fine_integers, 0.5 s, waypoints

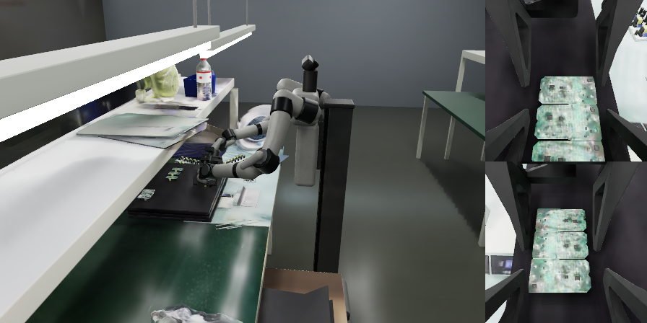R 437 -29 86, 1 80 -59, 100 -1 1, 67. L 434 15 78, -2 -85 -53, -100 2 1, 67. Camera 30 1851 855, 12 -93 -34, -99 -13 0
43720,-2948,8566,-16701,-16561,-8492,6704,43424,1536,7810,15912,-16127,8776,6667

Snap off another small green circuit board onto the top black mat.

43176,-2416,7722,-16727,-16604,-8392,6300,43352,1802,7524,15891,-16128,8791,6300
